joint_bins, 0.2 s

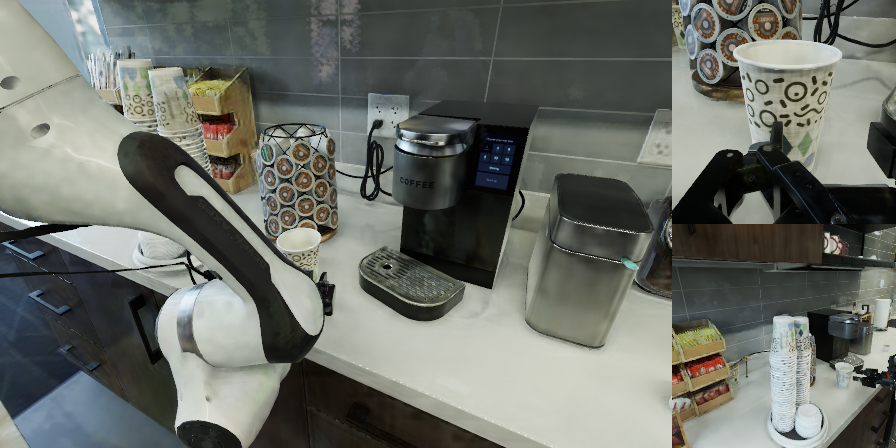R joints -47 21 8 -137 112 109 18, 567 -181 64, 91 40 -12, 41 -91 2, 65. Camera 167 -546 460, 71 52 -47, 58 -81 -2

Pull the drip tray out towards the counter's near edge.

132 133 125 157 109 154 159 68
